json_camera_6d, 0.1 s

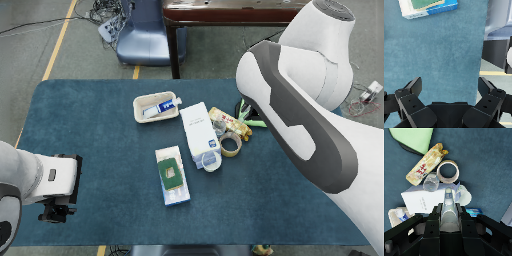R 161 -46 628, -18 43 89, 22 90 -38, 19. L -295 159 544, 2 39 92, 6 92 -40, 85. Camera 874, -1 -40 -92
{"right": {"position": [0.161, -0.046, 0.628], "rotation": [0.957, -0.128, 0.259, 0.224, 0.896, -0.384], "gripper": 0.019}, "left": {"position": [-0.295, 0.159, 0.544], "rotation": [0.998, -0.063, 0.001, 0.058, 0.917, -0.395], "gripper": 0.085}}

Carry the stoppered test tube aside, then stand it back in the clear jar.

{"right": {"position": [0.147, -0.077, 0.642], "rotation": [0.957, -0.110, 0.269, 0.213, 0.894, -0.394], "gripper": 0.000}, "left": {"position": [-0.295, 0.159, 0.544], "rotation": [0.998, -0.063, 0.001, 0.058, 0.917, -0.396], "gripper": 0.085}}
